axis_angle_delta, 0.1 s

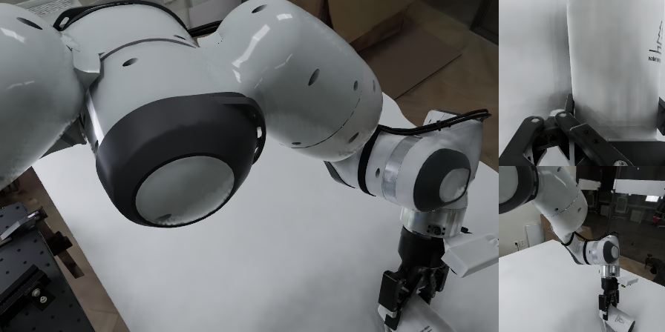R 579 -290 30, -41 -36 -84, -91 17 37, 73. Camera 200 -352 767, 39 50 -77, 79 -62 0

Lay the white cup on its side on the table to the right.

position: 0.9 1.2 -1.2; rotation: 0.41 -0.90 0.10 1.7; gripper: 3.4
